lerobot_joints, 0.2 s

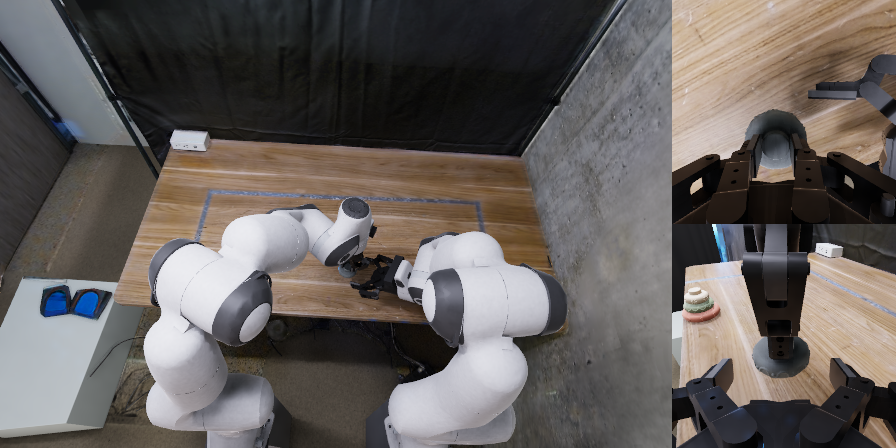R joints -1 10 3 -156 110 120 150, 414 -71 99, 38 83 -41, 91 -42 0, 85. L joints 2 12 -35 -134 12 143 -62, 429 -37 114, 0 0 -100, -43 -90 0, 25. Camera -87 7 1215, 52 0 -86, 4 -100 2
{"right_j1.pos": -1.2, "right_j2.pos": 9.6, "right_j3.pos": 3.0, "right_j4.pos": -155.9, "right_j5.pos": 109.6, "right_j6.pos": 120.1, "right_j7.pos": 150.1, "right_grip.pos": 100, "left_j1.pos": 1.6, "left_j2.pos": 12.2, "left_j3.pos": -34.8, "left_j4.pos": -133.7, "left_j5.pos": 11.8, "left_j6.pos": 143.0, "left_j7.pos": -62.1, "left_grip.pos": 30}

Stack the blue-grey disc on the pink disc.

{"right_j1.pos": 0.5, "right_j2.pos": 10.9, "right_j3.pos": 4.1, "right_j4.pos": -154.4, "right_j5.pos": 112.2, "right_j6.pos": 121.5, "right_j7.pos": 149.9, "right_grip.pos": 100, "left_j1.pos": 1.6, "left_j2.pos": 12.2, "left_j3.pos": -34.8, "left_j4.pos": -133.7, "left_j5.pos": 11.8, "left_j6.pos": 143.0, "left_j7.pos": -62.1, "left_grip.pos": 0}
